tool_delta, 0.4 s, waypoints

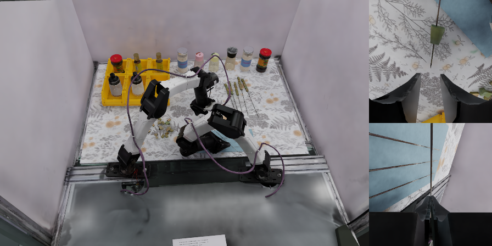R 201 1108 721, 75 43 50, 35 -90 26, 1. L 76 1078 888, 18 97 -15, -68 1 -73, 27. Camera 1155, 0 79 61, 100 0 0

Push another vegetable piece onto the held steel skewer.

R500500500500500500499 L421583493517501419500
